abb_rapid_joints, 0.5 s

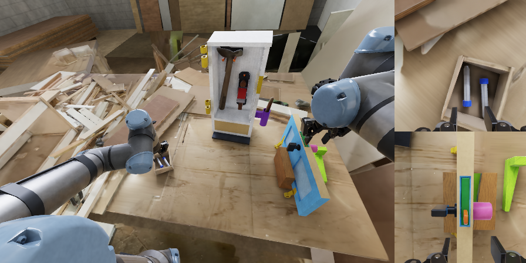R joints -71 -84 -102 -83 91 16, 467 -281 275, 0 1 -100, 4 -100 -1, 50. L joints -72 -87 -131 -41 95 -25, 447 333 100, 15 14 -98, 67 -74 0, 35. Camera 73 6 734, 65 19 -74, 17 -98 -10
T_ROB_R: MoveAbsJ [-70.7,-83.9,-102.2,-83.3,90.5,16.4], vmax, fine, tool0;
T_ROB_R: g_MoveTo 50.3;
T_ROB_L: MoveAbsJ [-72.3,-87.0,-131.2,-41.0,94.9,-24.5], vmax, fine, tool0;
T_ROB_L: g_MoveTo 35.0;

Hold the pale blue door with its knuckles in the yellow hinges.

T_ROB_R: MoveAbsJ [-69.4,-83.5,-102.6,-83.8,90.1,19.3], vmax, fine, tool0;
T_ROB_R: g_MoveTo 49.7;
T_ROB_L: g_MoveTo 35.5;
